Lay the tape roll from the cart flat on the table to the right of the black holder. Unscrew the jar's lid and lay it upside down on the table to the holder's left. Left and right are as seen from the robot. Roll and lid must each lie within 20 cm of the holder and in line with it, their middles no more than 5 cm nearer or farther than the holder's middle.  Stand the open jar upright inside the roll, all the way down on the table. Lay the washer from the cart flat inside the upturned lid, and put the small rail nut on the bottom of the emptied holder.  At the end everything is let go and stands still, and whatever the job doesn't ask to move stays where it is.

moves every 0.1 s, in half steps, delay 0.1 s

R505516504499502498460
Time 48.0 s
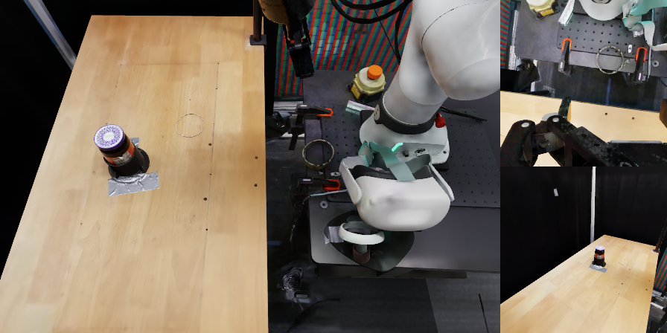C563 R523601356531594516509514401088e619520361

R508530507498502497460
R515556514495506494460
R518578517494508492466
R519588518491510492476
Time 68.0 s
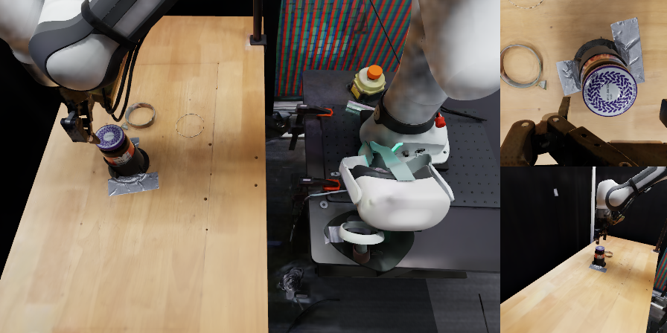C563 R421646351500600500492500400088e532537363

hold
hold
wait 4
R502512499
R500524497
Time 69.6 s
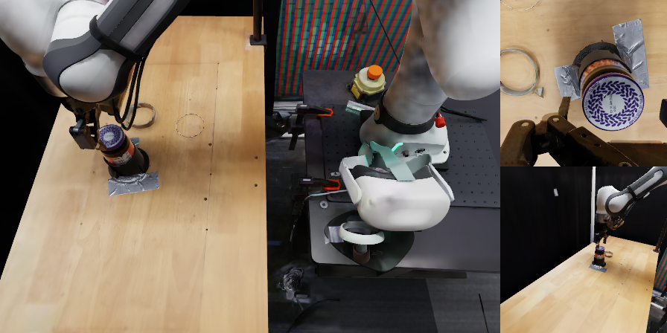C563 R422653351501600500492500400088e530539363

R490528497
R490528497
R492528499
R493524498
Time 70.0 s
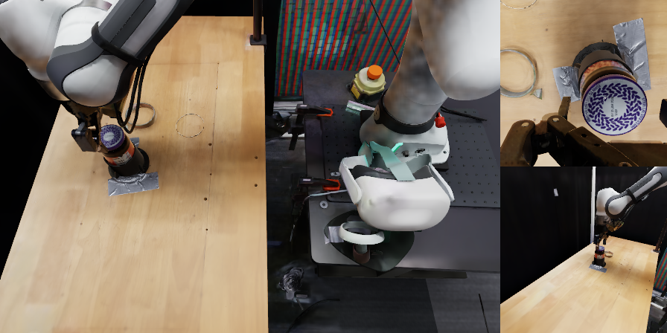C563 R421655351501600500492500400088e529540363

R493518498
R493514498
R492510499
R492510499
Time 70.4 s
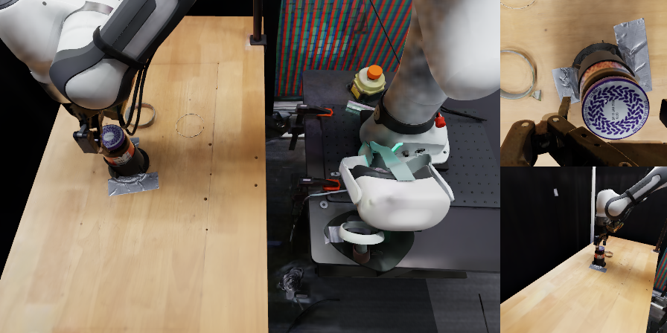C563 R421656351501600500492500400088e529540363

R493510498
R494508499
R496504498
R496500498
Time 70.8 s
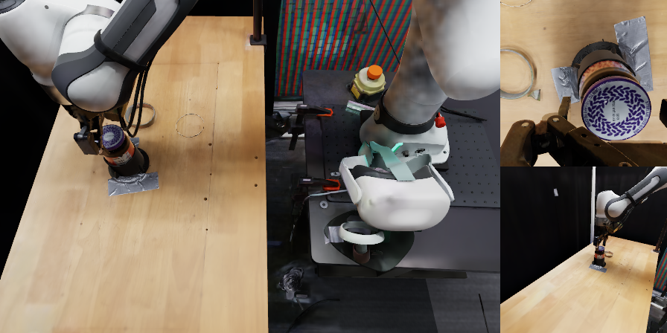C563 R421658351500600500492500400088e528541363

R496498501
R496498501
R497498502
R497498502
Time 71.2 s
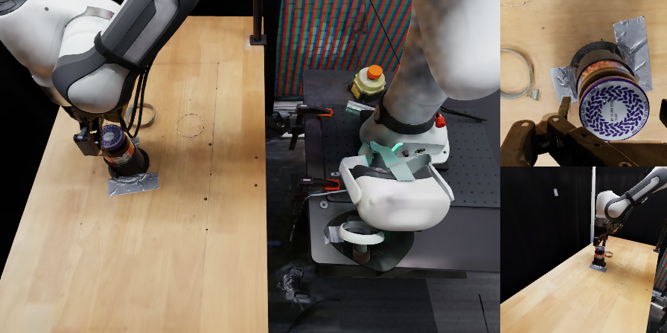C563 R421658350500600500492500400088e528541363

hold
hold
hold
hold
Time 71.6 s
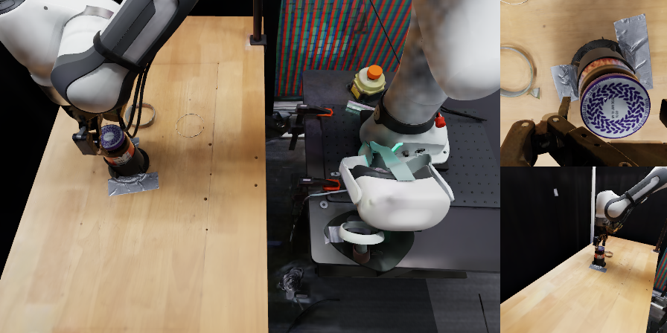C563 R420658351500600500492500400088e528541363

R500500500500500500460
R503500500500500500460
R503500500500500500460
R503500500500500500460
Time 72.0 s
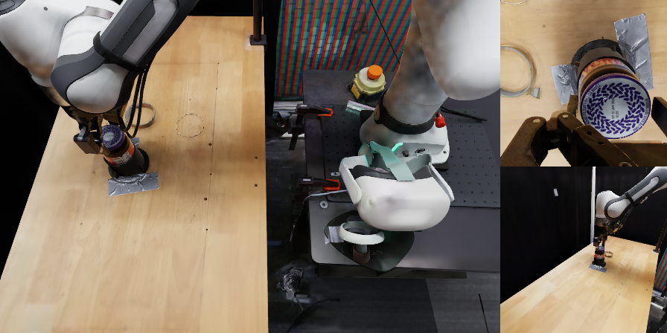C563 R420658351500600500492500400071e528541363

R502500499500500500460
R503500500500500500460
R503500500500500500460
hold
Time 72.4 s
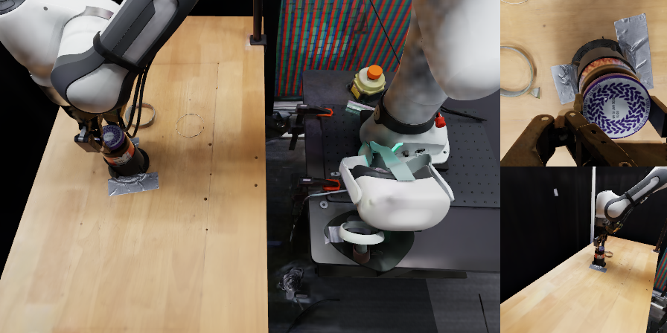C563 R420658351500600500492500400065e528541363

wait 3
R503506500
R503512500
R502512499500452500490
R503512500500404500490
R503512500499366498490
R501512502499348498490
R501512502496340498490
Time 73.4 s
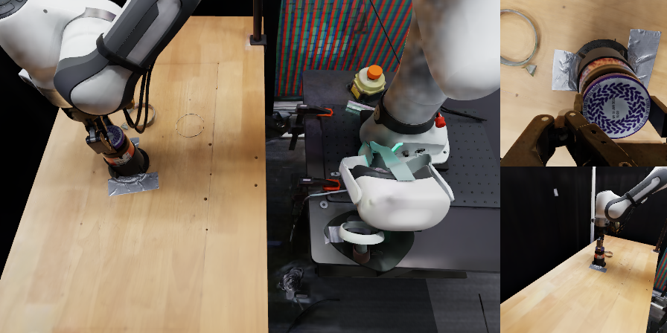C563 R420658351500600502535502407065e528541364

R501512502496338498490
R501512502498336497490
R503512500498336497490
R502512499498382497490
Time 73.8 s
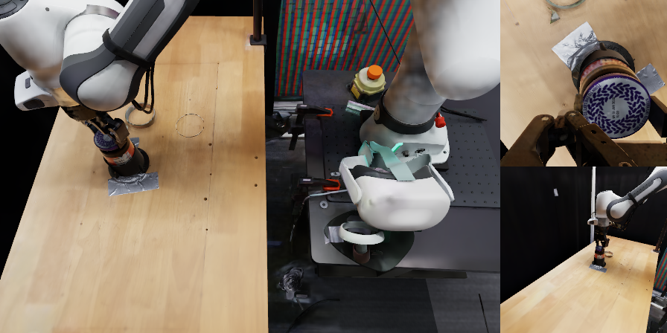C563 R420658351499600502592501462065e528542368

R503514498495430496490
R503514498495466496523
R503512498496484498523
R503512498496490498523
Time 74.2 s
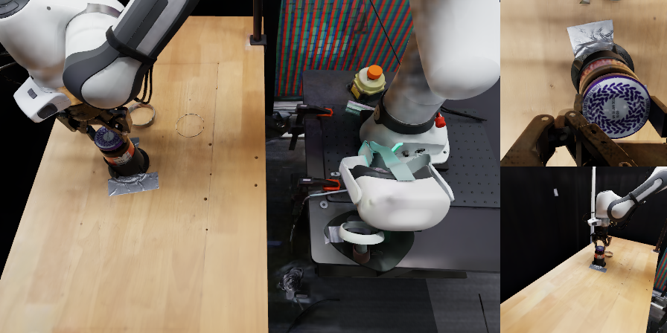C563 R420658351499600501600501498068e527542371

R502510499496492498516
R498502501497496500507
R497494502
R496492501
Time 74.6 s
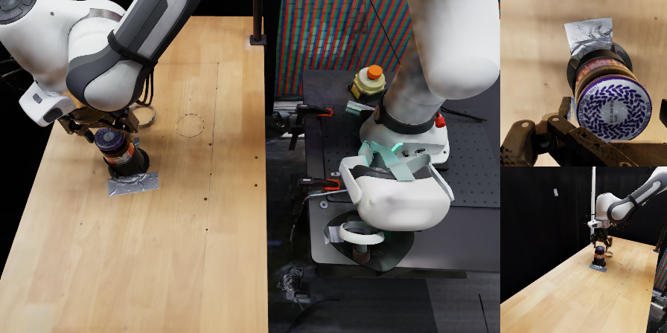C563 R421660351501600500600499501088e527543372

R496492498
R496494498
R497494500
R498496501
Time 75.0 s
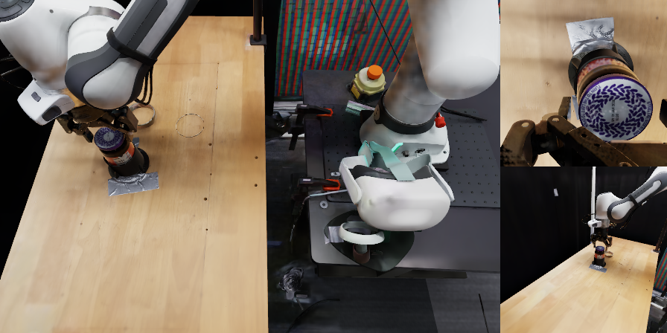C563 R421660351500600500600500501088e527543372

hold
R501496502507498500500
R501492502513496500500
R501484502527490502500
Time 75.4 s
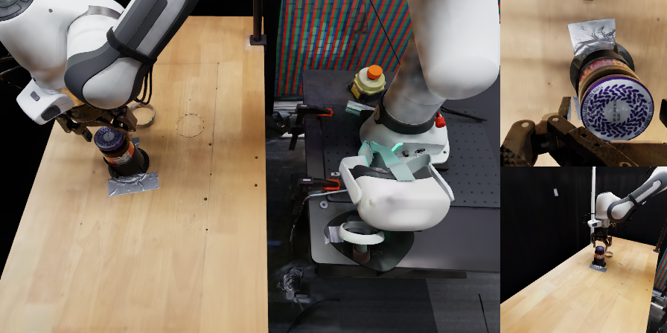C563 R420659351500600501600500502088e527543372

R504476502540488503500
R507470502547488502500
R508466501551488504500
R506466505552488506500
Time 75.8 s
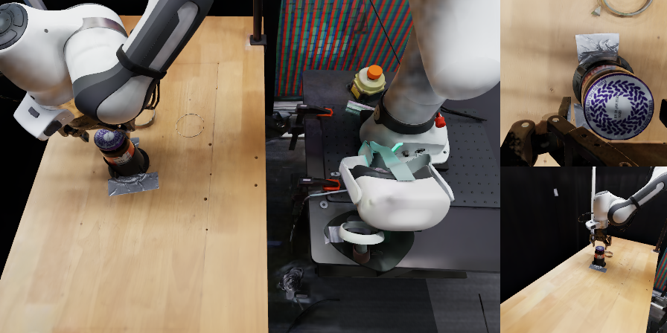C563 R420657351497598518599501511088e527542367

R506470511553490508500
R505476514554490509500
R504480515553492510500
R504486515552492513500
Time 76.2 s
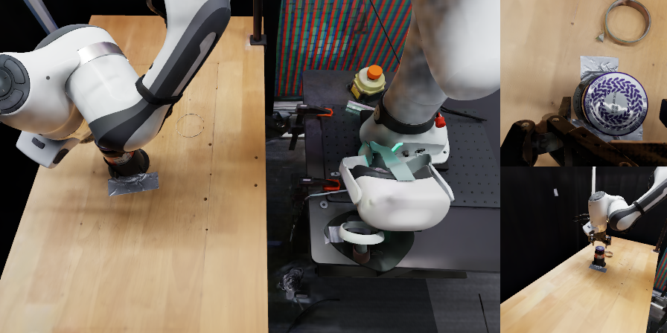C563 R419653351490590542598502521088e528542359

R504492512554492515500
R505498514552492516500
R506504511552492516500
R506504511550492517500
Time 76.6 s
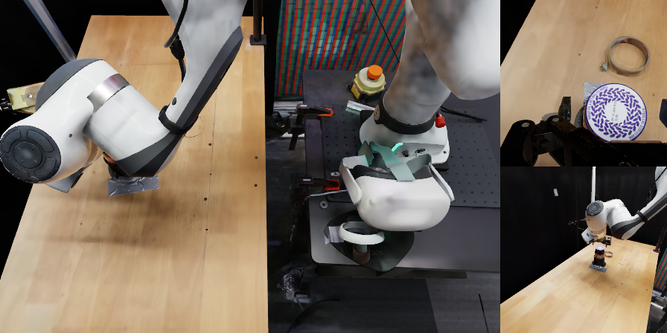C563 R419651352480575563596502528088e528543352

R504504512552492519500
R504502512552492519500
R504500512553492520500
R503500510553492520500
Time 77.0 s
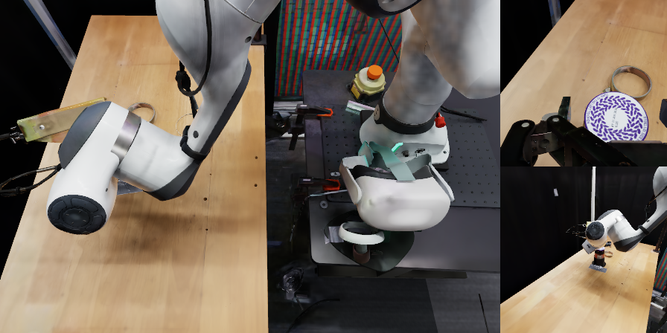C563 R418651354470555578594502535088e527547344

R502500509553490520500
R503500508553492520500
R502502506551492522500
R501506504550494523500
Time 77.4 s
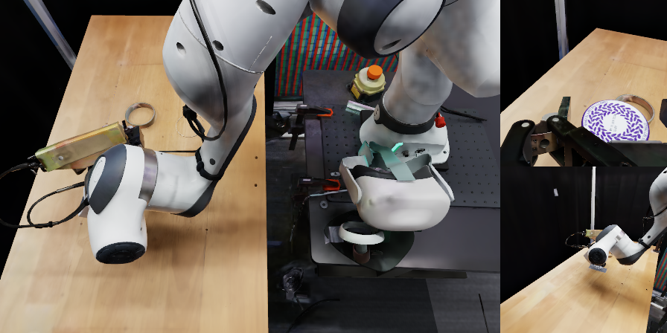C563 R418651355461530587591499541088e526553337

R498510501549496526500
R496508501538500521500
R493510498536500521500
R492510496534500522500
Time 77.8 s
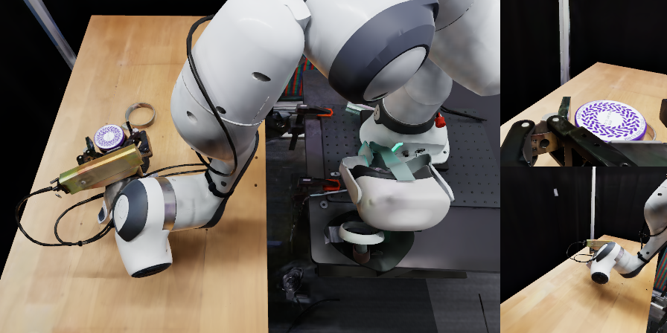C563 R419653356457507590590497543088e524561330

R492506496530500520500
R494506495522502516500
R494502495514502512500
R494496495507502510500
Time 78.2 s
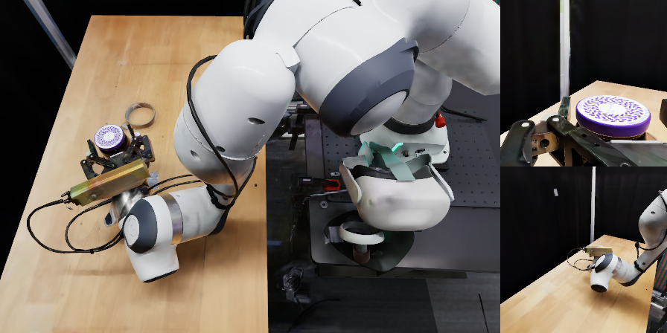C563 R419655356457494590590497543088e522570326

R495492496504500509500
R498490497503500508500
R500492497505500506500
R502496499
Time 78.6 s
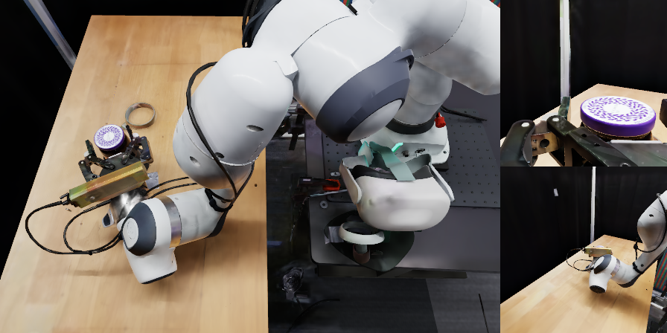C563 R418654355457492590590499543088e522572325

hold
hold
hold
hold
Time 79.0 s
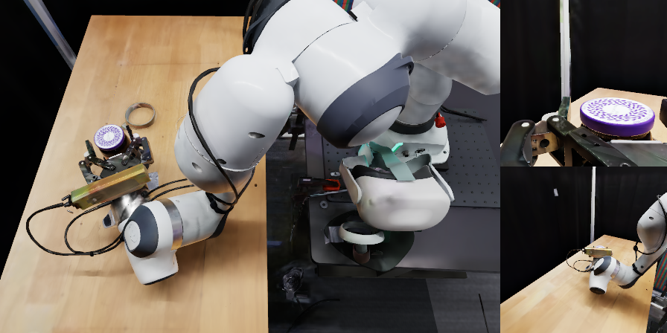C563 R418654355457489590590500543088e522573324

hold
hold
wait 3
R503500500499500498460
R503500500499500498460
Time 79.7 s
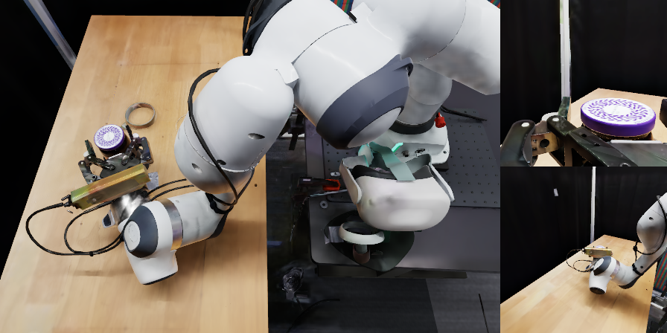C563 R418654355457489590590500543087e522573324

R503500500499500498460
R503500500499500498460
R503500500499500498460
R501500502499500498460
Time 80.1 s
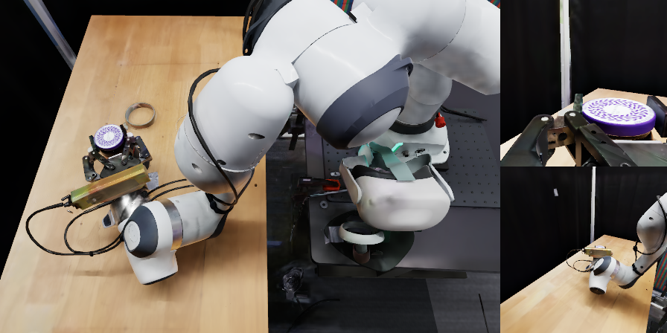C563 R418654355457489590590500543066e522573324

R501500502499500498460
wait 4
R501484502
R503468500
R500456487492500496490
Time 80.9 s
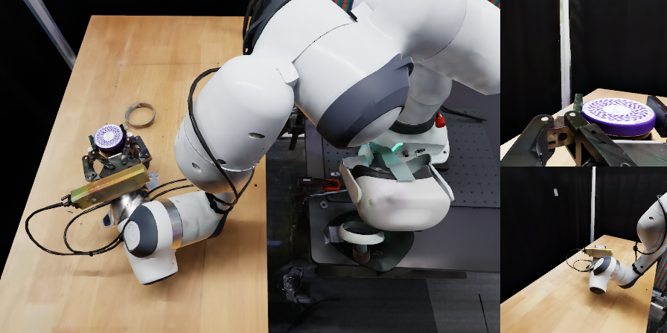C563 R418653355457489590590500543066e522572324

R500450473487500492490
R496468445475500486490
R496492425463500480490
R498506431466502481490
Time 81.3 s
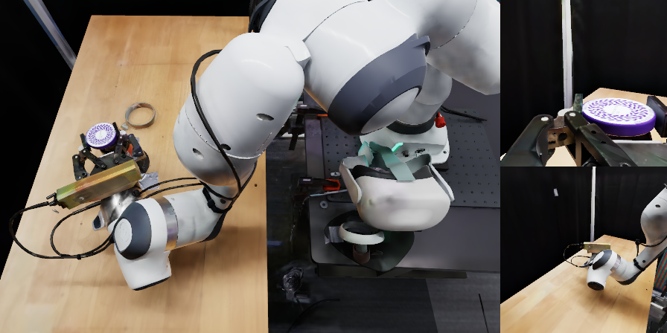C563 R417647350457496590590500543066e524566325

R496520428463502480490
R489532426460502480490
R486534441464502482490
R484544439463502480490
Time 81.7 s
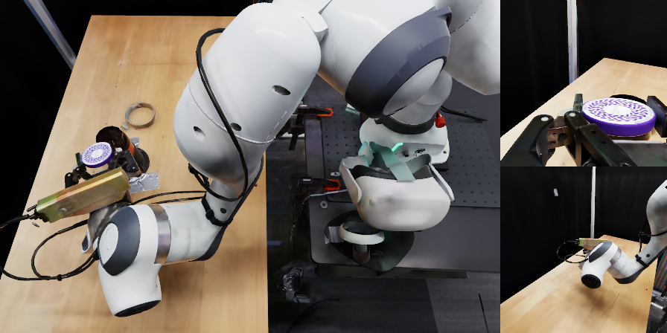C563 R418648338457515589590500544066e526561326

R482556436460502480490
R483552448465502484490
R484560445464502482490
R484572442460502480490
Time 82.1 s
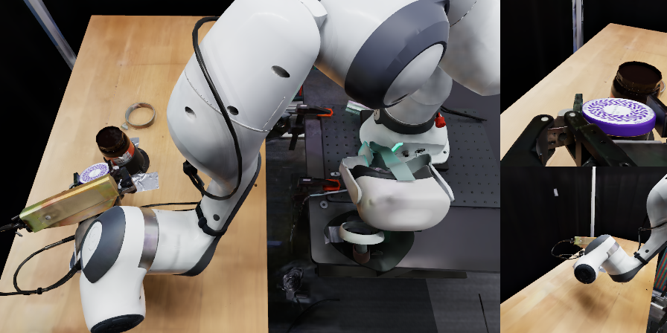C563 R417653329459534585590500544066e525561328

R484570449464504482490
R482568453468504484490
R480568457471502484490
R482556469462526523490
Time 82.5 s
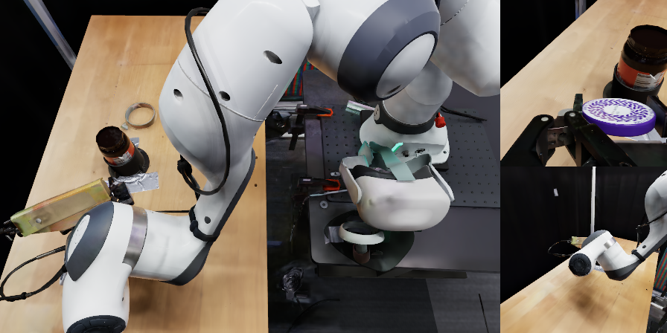C563 R417659322462550578590500543066e524561330

R483544480454552559490
R486532491447572590490
R487528492445582604490
R486524495445586609490
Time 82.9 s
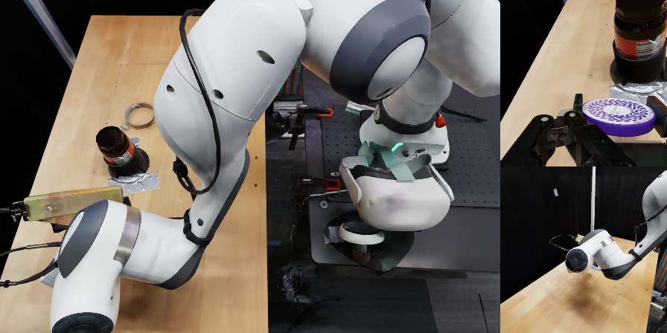C563 R416663319465557574592533519066e523563330

R488520494445588614490
R490518493445590614490
R490516493447590615490
R490516493447590615490
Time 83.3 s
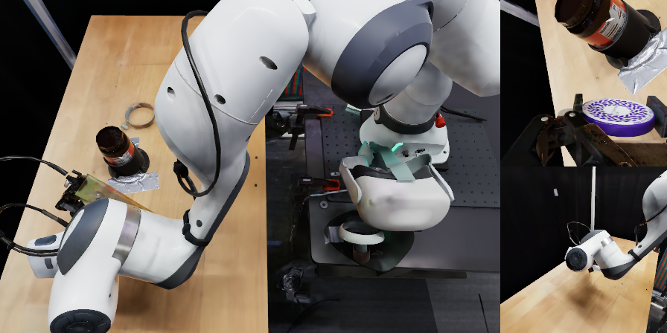C563 R416664320465557574557576468066e523563329

R487516492447588615490
R488516494447588615490
R488516494447588615490
R491516494447588615490
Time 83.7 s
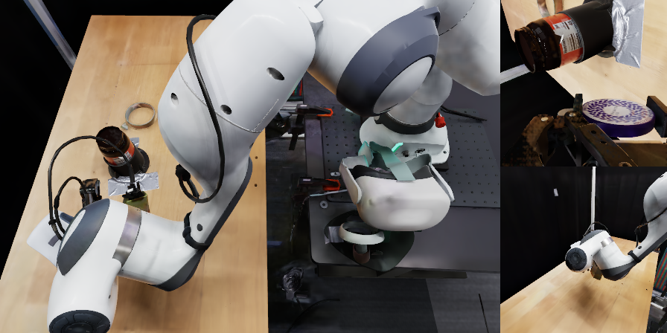C563 R416664319465557574487575436066e525563327

R491516494447588615490
R492516496445588614490
R494516495447588612490
R495530496463562580490
